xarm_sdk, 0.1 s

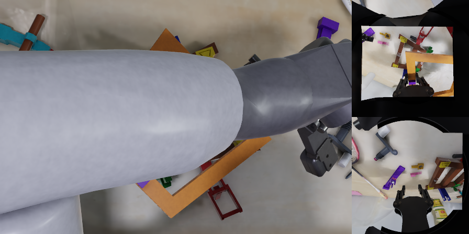R 407 -227 122, 31 13 -94, -39 92 0, 47. L 353 -10 226, 14 7 -99, -74 67 -6, 26. Camera 178 198 848, 24 -18 -96, 1 -98 18
right.set_servo_cartesian([406.5, -226.8, 122.0, 180.0, 19.9, -157.3])
right.set_gripper_position(557)
left.set_servo_cartesian([353.3, -9.7, 226.0, -176.6, 8.2, -131.8])
left.set_gripper_position(305)

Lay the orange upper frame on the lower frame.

right.set_servo_cartesian([406.5, -226.8, 122.0, 180.0, 19.9, -157.2])
right.set_gripper_position(571)
left.set_servo_cartesian([350.8, -40.7, 210.7, -176.7, 7.6, -137.1])
left.set_gripper_position(163)
